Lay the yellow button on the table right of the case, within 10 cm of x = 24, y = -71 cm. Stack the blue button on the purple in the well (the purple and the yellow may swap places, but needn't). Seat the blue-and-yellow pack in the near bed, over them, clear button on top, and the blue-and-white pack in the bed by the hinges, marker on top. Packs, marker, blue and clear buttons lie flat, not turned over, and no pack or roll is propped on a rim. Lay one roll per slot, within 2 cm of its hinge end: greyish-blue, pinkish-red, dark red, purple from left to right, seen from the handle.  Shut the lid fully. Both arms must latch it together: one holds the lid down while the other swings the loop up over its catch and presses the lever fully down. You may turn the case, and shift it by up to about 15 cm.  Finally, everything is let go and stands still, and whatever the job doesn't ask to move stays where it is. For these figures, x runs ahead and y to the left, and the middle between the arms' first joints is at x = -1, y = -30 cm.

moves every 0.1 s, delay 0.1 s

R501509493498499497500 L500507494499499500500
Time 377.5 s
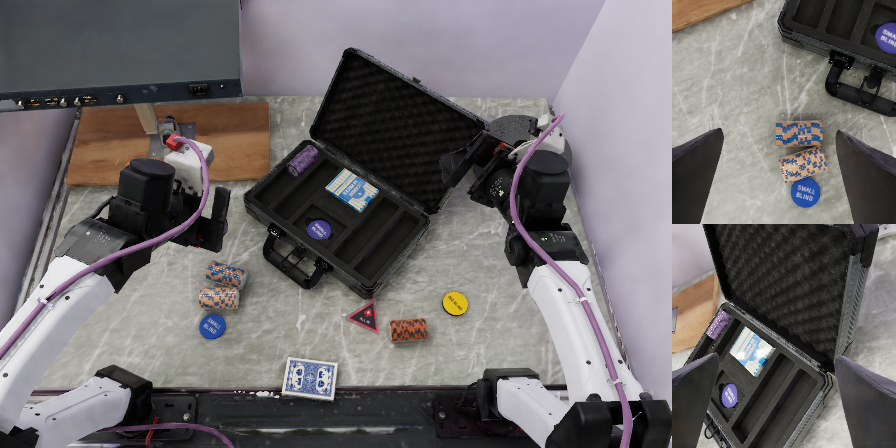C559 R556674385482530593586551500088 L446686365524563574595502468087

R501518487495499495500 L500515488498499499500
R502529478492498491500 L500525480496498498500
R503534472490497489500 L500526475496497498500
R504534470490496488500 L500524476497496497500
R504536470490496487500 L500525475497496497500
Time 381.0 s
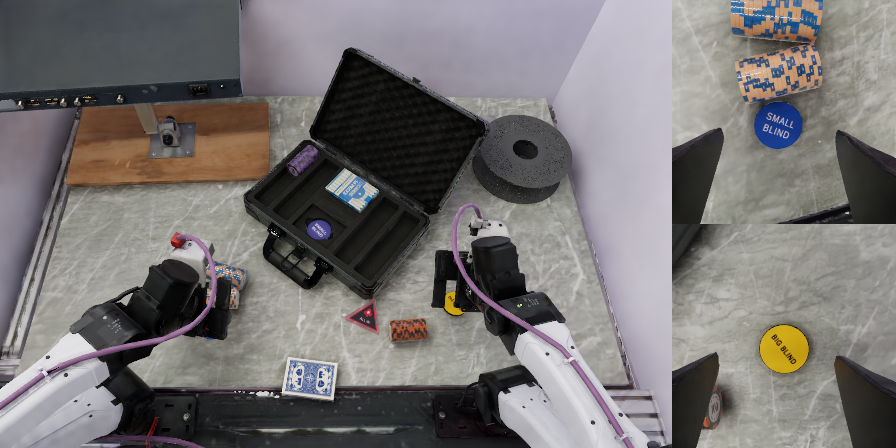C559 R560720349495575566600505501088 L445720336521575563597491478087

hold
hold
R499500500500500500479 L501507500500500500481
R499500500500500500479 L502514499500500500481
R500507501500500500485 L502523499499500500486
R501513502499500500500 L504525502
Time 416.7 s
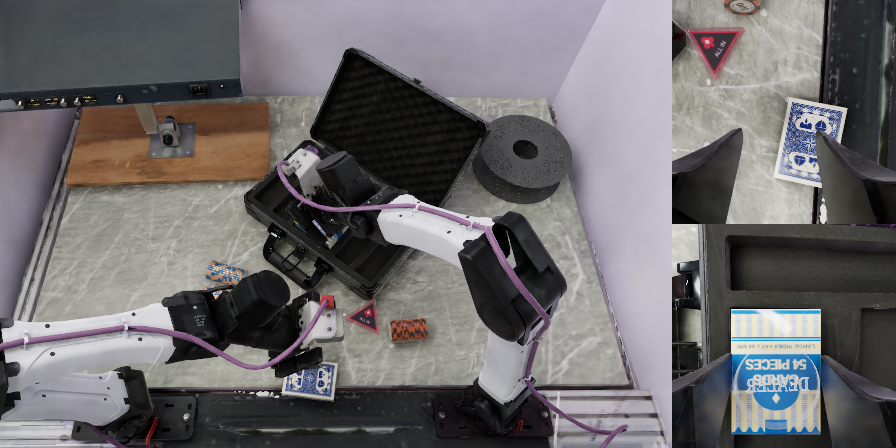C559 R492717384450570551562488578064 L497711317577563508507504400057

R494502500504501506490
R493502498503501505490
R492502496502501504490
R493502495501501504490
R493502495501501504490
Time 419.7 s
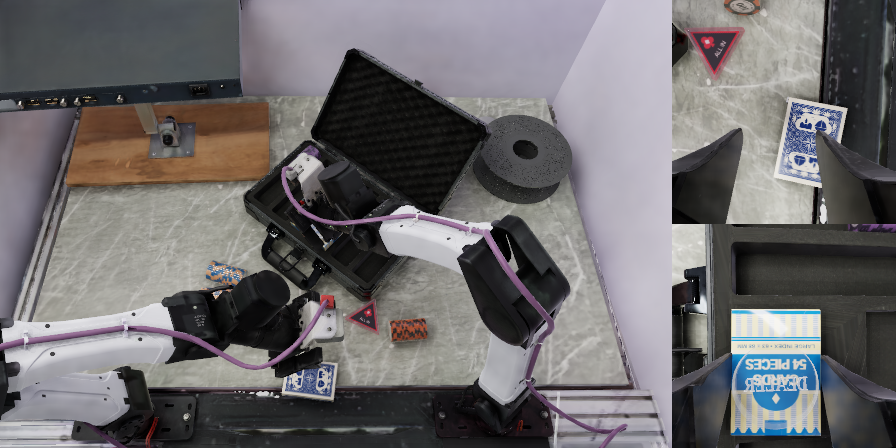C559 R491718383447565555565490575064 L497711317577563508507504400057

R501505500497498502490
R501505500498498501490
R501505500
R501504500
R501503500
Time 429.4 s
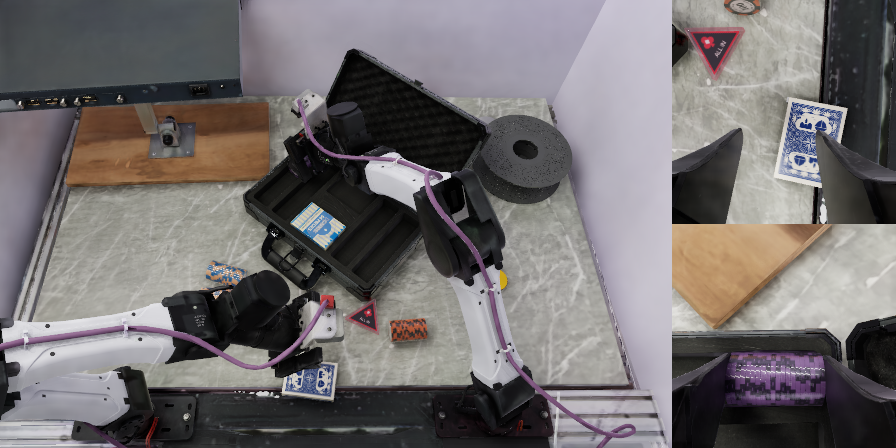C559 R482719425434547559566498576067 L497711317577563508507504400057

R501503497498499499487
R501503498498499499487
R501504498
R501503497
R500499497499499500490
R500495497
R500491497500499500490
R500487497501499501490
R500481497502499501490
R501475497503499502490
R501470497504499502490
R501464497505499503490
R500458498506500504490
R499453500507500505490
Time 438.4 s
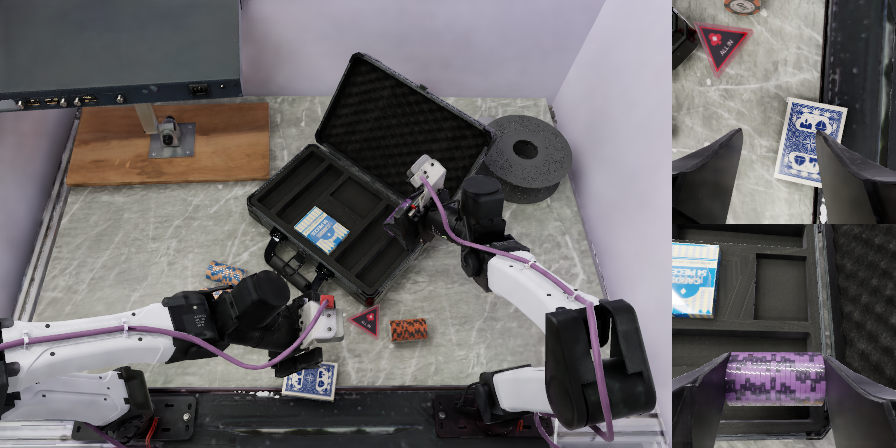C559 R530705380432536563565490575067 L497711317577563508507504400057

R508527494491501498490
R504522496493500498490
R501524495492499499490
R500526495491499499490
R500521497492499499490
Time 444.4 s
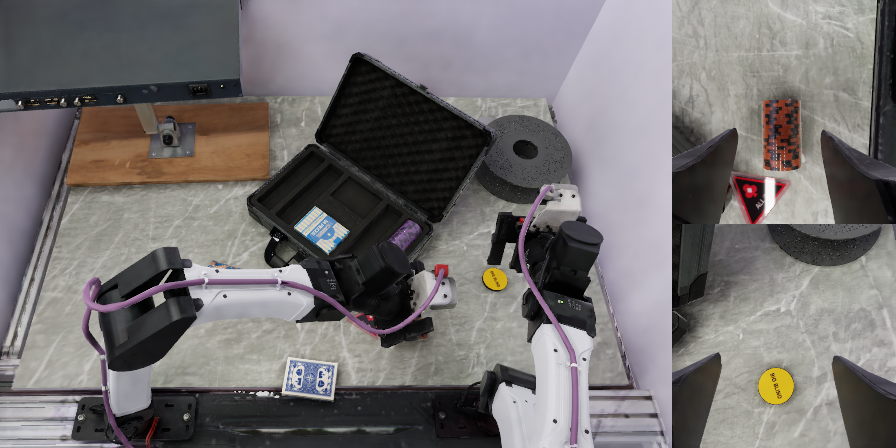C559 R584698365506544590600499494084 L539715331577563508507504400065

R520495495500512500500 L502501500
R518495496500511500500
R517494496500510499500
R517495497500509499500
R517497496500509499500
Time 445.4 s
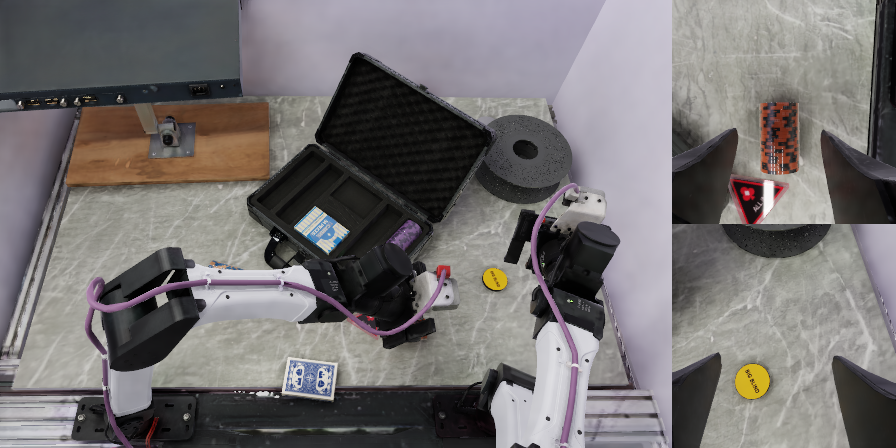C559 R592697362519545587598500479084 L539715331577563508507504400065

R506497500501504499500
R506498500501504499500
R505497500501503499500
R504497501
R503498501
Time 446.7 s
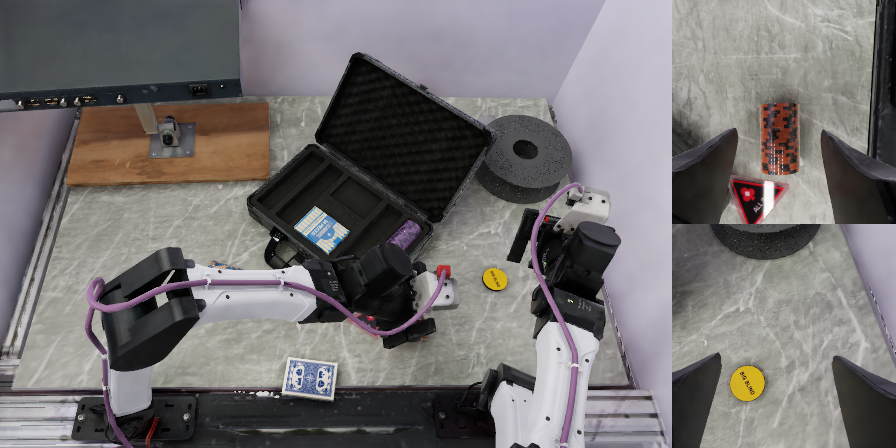C559 R594696362523545586597499475084 L539715331577563508507504400065

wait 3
L500508502499499502500
L501516503498498503500
L501522503498498505500
L499526503497498506500
L498522502498498505500
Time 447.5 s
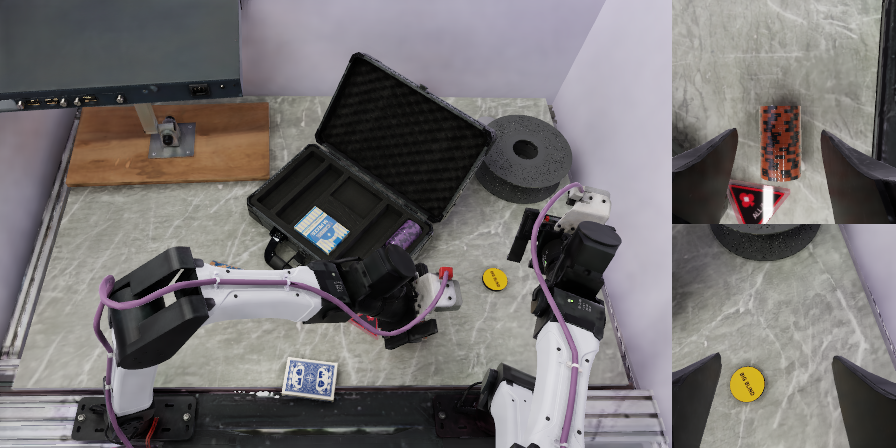C559 R594696362523545587597499475084 L540719332576565508508503400065

L498518501498498504500
L498516501498498504500
L498516501498499504500
L498516500498499504500
L498515500498499503500
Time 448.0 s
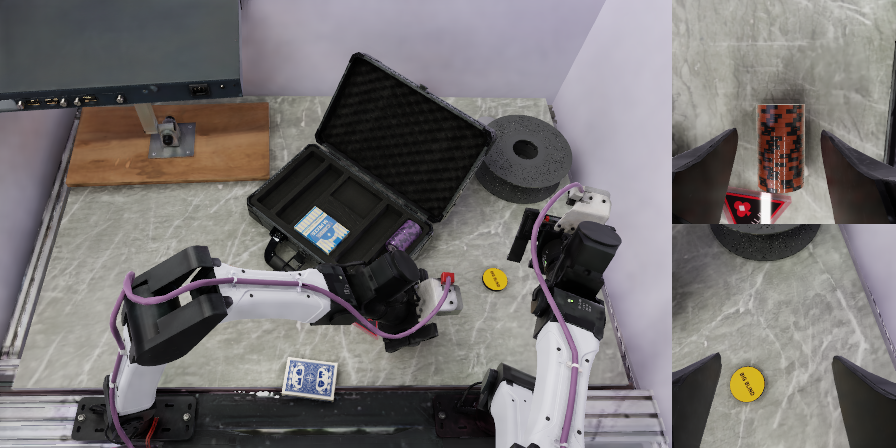C559 R594696362523545587597499475084 L540725332573568508508502400065

L497513500498499503500
L498513500498499503500
L498512500498499503500
L498512500498499503500
L498510500498499502500
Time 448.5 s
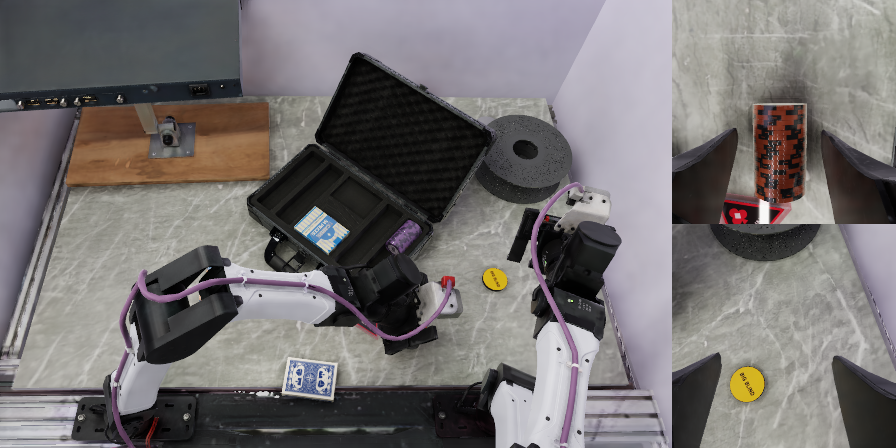C559 R594696362523545587597499475084 L540729332571570507508501400065

L497507500
L498504500
L498503500
L498503500
L498503500
L498503500
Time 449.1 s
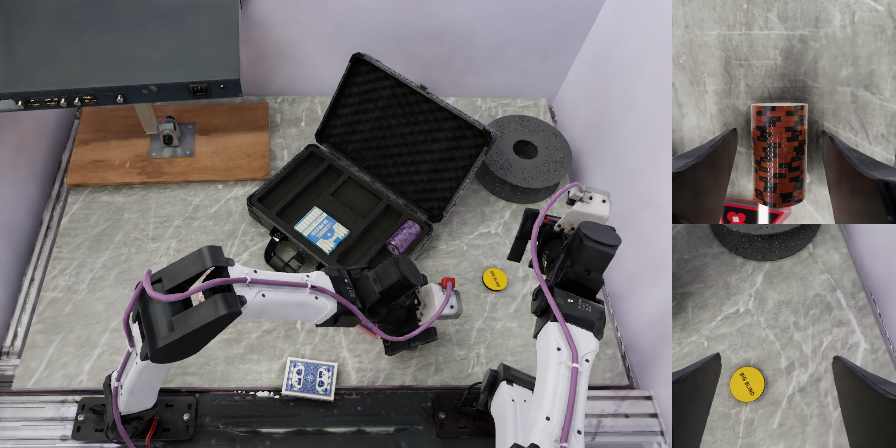C559 R594696362523545587597499475084 L540730332570571507508501400065

L498503501
L498503500
L498503500
L498502499
L498502500
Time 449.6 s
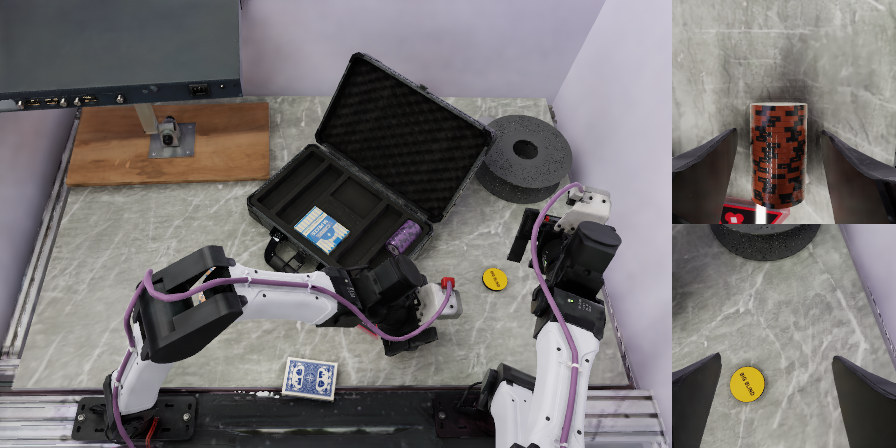C559 R594696362523545587597499475084 L540731332570571507509500400065

L499501500
L498501500
L499502499
L499502499
hold
L499501500
L499501500
L499501500
L499501499500500501462
L499501499500500501462
L499501500500500501472
L498501500500500501488
L499501500500500501488
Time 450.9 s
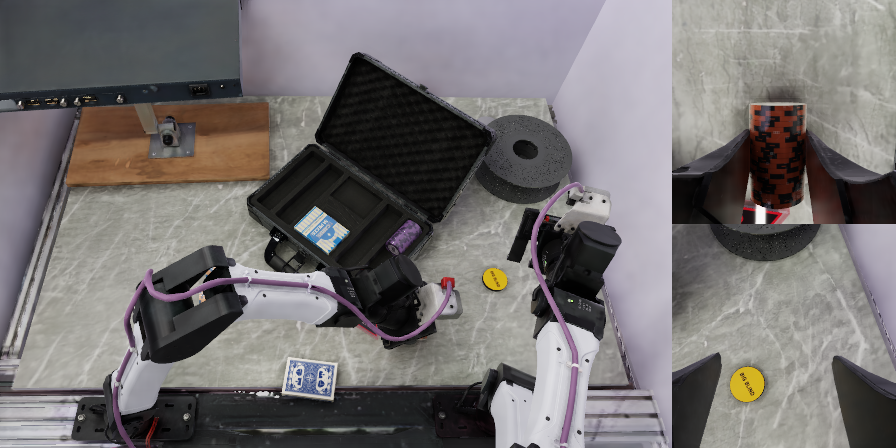C559 R594696362523545587597499475084 L540731332570571506509500400040

L499501500500500501488
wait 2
L499489500501500498490
L499477500502500496490
L499462500503500493490
L498448500504499490490
L500448501504499490490
L504440504504497488490
L506437507504494488490
L505435514503490489490
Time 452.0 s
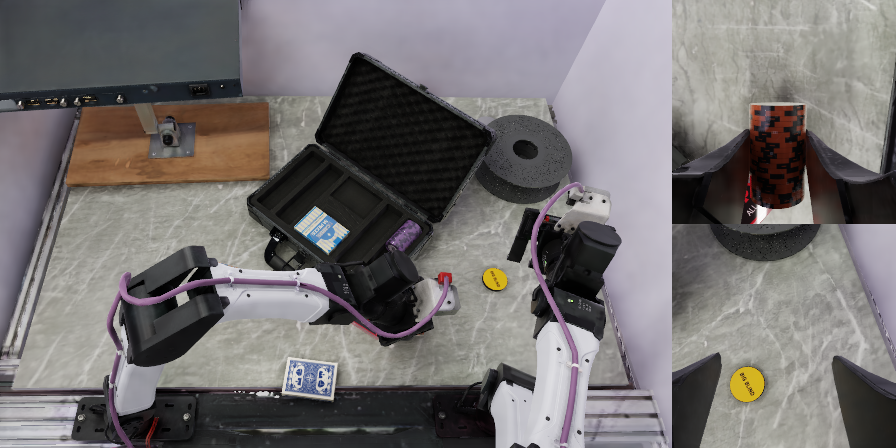C559 R594696362523545587597499475084 L537725332570571509511501401040

L506428521503486489490
L510432520504488487490
R494501499500498500500 L508436530504486487490
R487502498500495500500 L502445539503484488490
R485503497500494500500 L501451542503484490490
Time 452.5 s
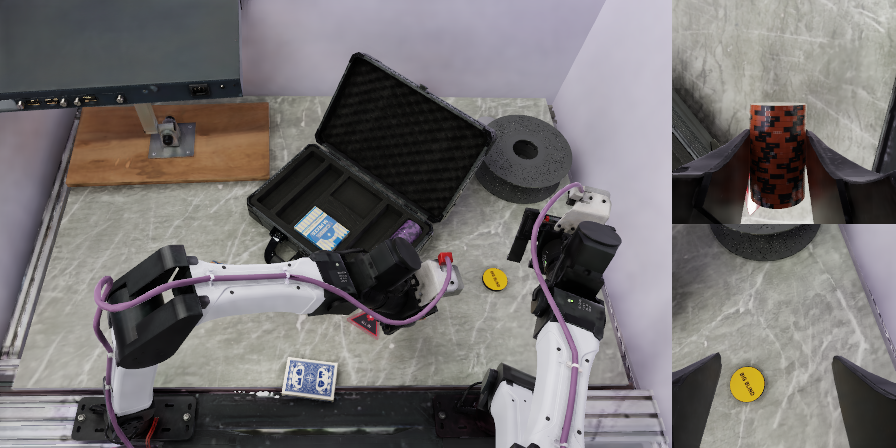C559 R594696362523544587597499475084 L536716336568571517523502403040

R476506494499491500500 L501454548503483489490
R468510492498487500500 L501460549504483490490
R462515490496485501500 L501466550503483490490
R471519491495488501500 L503472539503487491490
R469524489494487501500 L503478540503486492490
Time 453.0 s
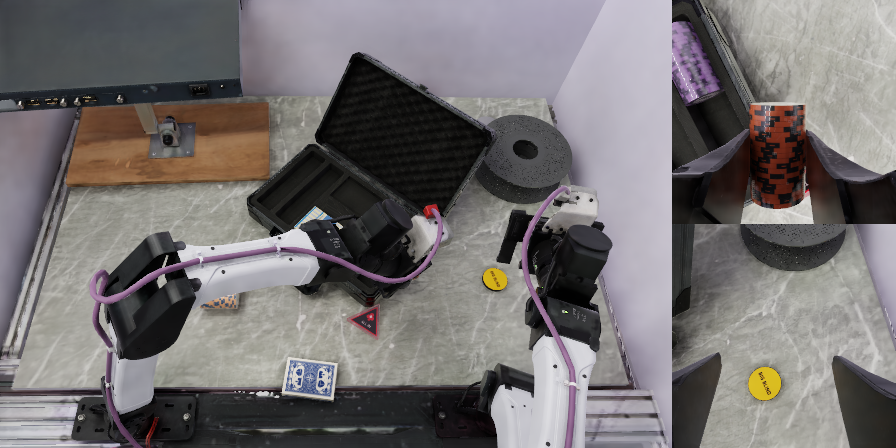C559 R586691361514539591599498485084 L533709353565570531542501409040

R465527487493485501500 L502481541503485493490
R456529485493482501500 L502479549503483492490
R466527487493486501500 L505477540504487492490
R467525487493486500500 L502477544504485492490
R468525488493487500500 L501479545504484492490
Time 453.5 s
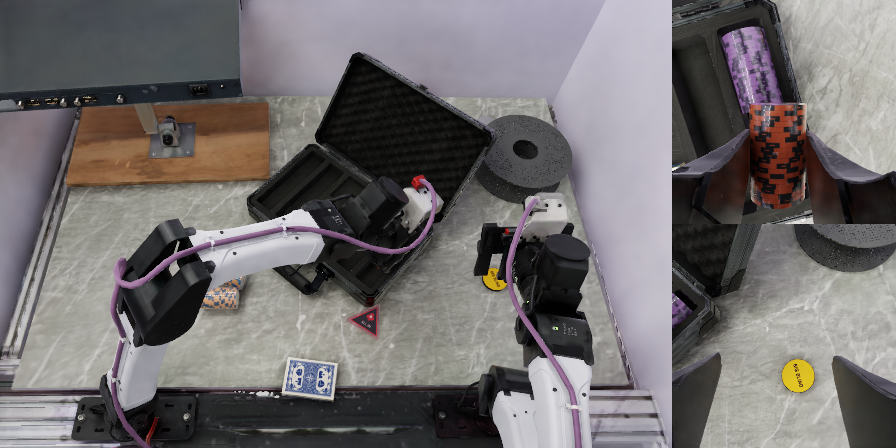C559 R574693359498539592600498503084 L530712366557571540557501418040

R461528486493484499500 L502481551504483492490
R471526488493488499500 L504481540504487492490
R472526486494489499500 L501482540505486492490
R470526486494489499500 L500482539505486493490
R469526485494488499500 L504479537505487492490
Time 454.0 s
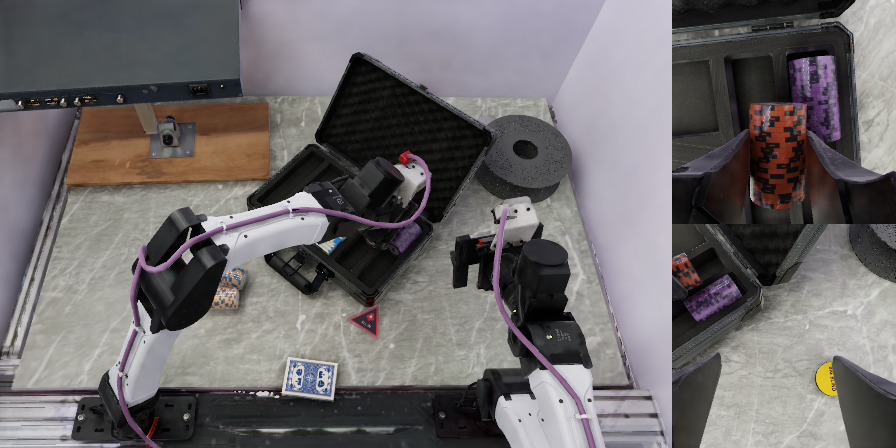C559 R561694356480540590597498523084 L527715379549572548569501428040

R465526483494486499500 L507477528506491492490
R467526483494487498500 L505475520506494492490
R472525485494490498500 L506473513506496492490
R468525483495488498500 L509473511506498492490
R469524484495488498500 L509472511506498492490
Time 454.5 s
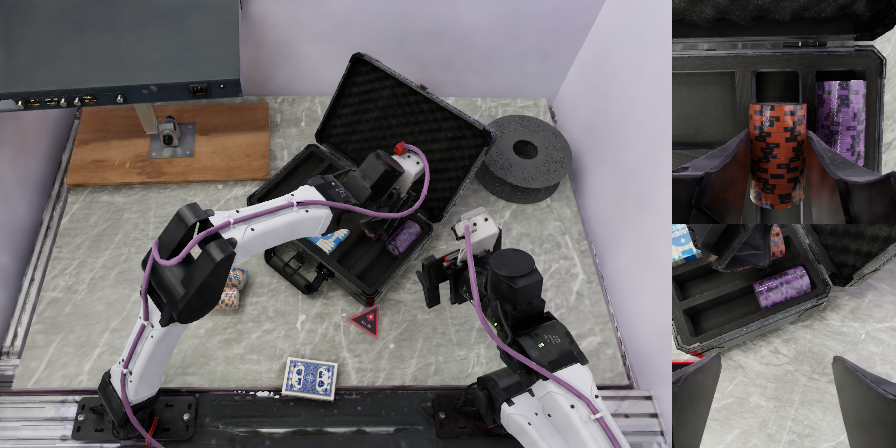C559 R545697350460541582589497545084 L527716384546572552575501433040

R473524486496490498500 L509472511506498492490
R468523484496488498500 L508473510506498492490
R467522484497488498500 L508475509506499493490
R471520486498489498500 L506479508505499494490
R470520485498488498500 L504481506504499496490
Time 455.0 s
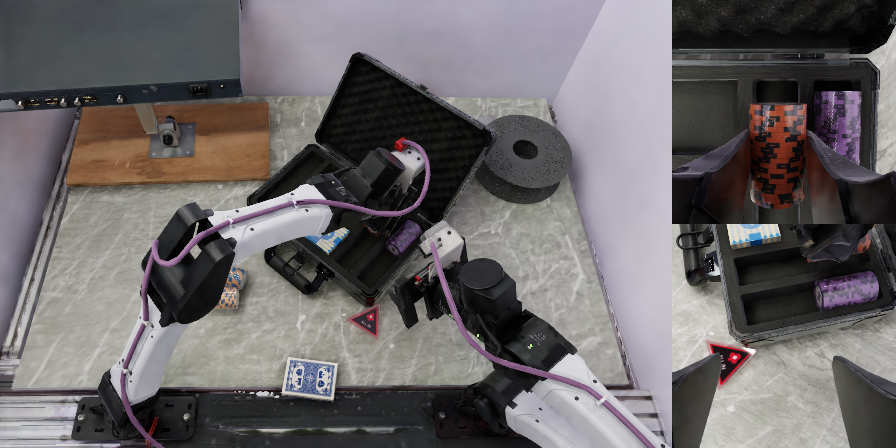C559 R532701343445544571578497563084 L528714386547570554575500434040

R469519485499488499500 L503484504503500496490
R472517486499489499500 L501487502502500498490
R469519482499487499500 L500491500
R468518481499487499500 L500494498
R469518480499487499500 L500498498
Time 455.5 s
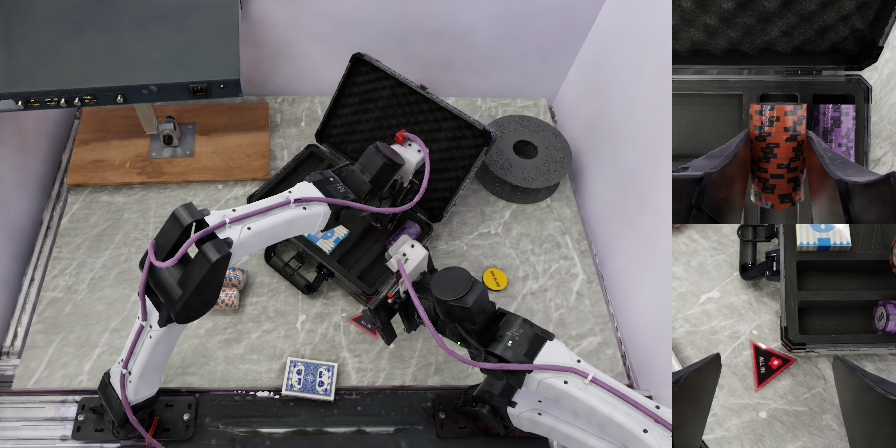C559 R519704337433545559565497576084 L529710387549566556576499435040

R467518476499485499500 L499500498
R468518475500485500500 L499502498
R470516475500485501500 L499503498
R470517472500484500500 L499502498
R470516470500483500500 L499502498
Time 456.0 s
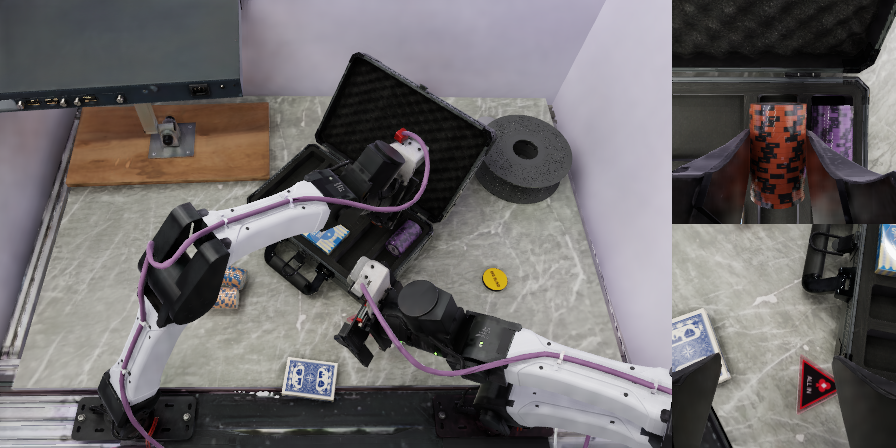C559 R506708329423547543548497588084 L529709387549566557576499435040

R472515469500483500500 L499502498
R474513469501483501500 L499502498
R477510472501484501500 L499502498
R480509474501486501500 L499502499
R483508477501487501500
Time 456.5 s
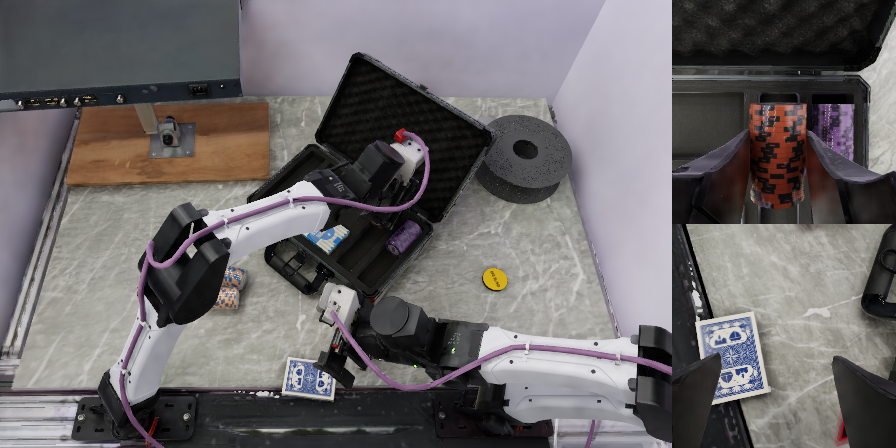C559 R496712319417549528531497595084 L529709387549566556576499435040

R487505482501490502500
R489503485501491502500
R490502487501492502500
R491503487501492501500
R492502487501493501500
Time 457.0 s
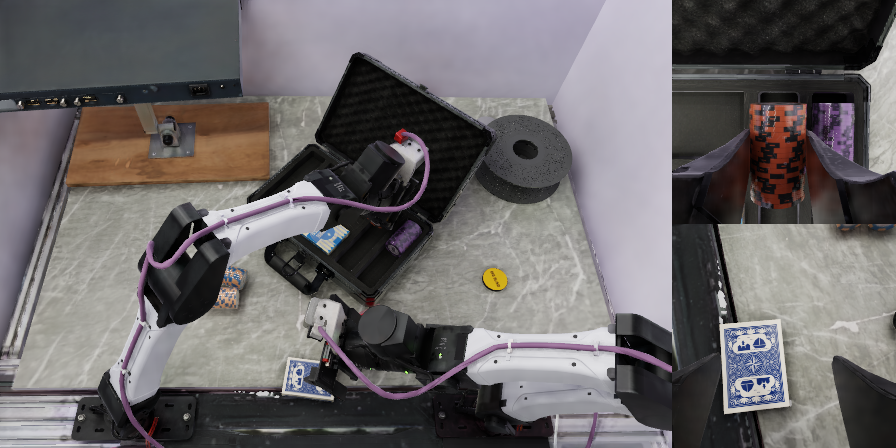C559 R492714314415549520522498598084 L529709387549567556576499435040

R491501487501493501500
R491500487501493502500
R491499489501494502500
R493497491501495502500
R494496493501496502500
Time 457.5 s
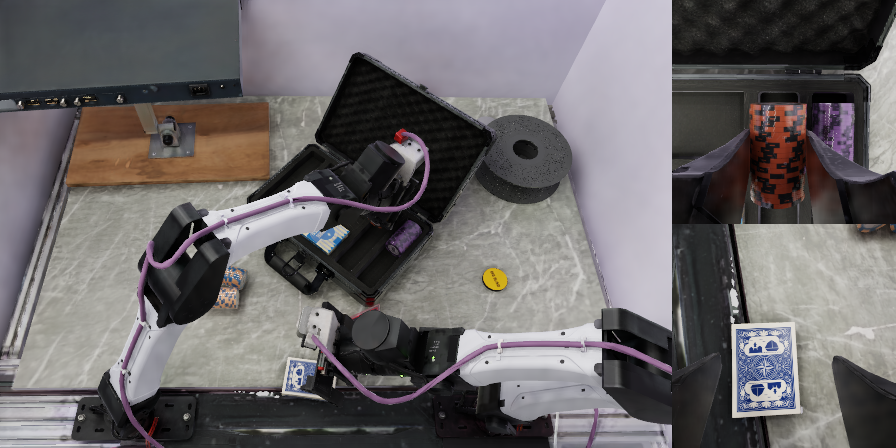C559 R490716311415550516517497599084 L529709387549567556576499435040

R496496494501496502500
R496496494501497502500
R496497494500497502500
R497497495500497501500
R497498496
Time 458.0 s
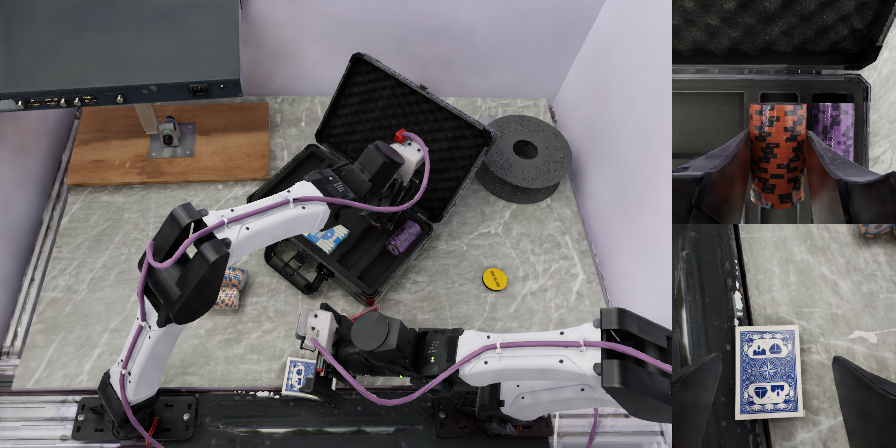C559 R489715311414549514515497599084 L529709387549567556576499435040

R498499497
R499500498
hold
hold
hold
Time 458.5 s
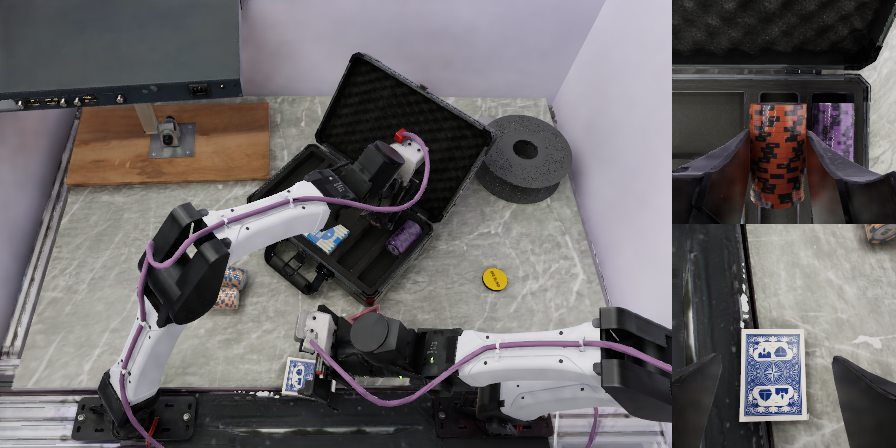C559 R489715310413549513513498599084 L529709387549567556576499435040

hold
R500506500500500498500
R500513499499500496500
R500522498499500492500 L501508501499500501490
R500526497498500491500 L501514501498500502490
R500520498499500493500 L501515501
R500516499499501494500 L502520501498500503490
R499513500499501495500 L502524502497500504490
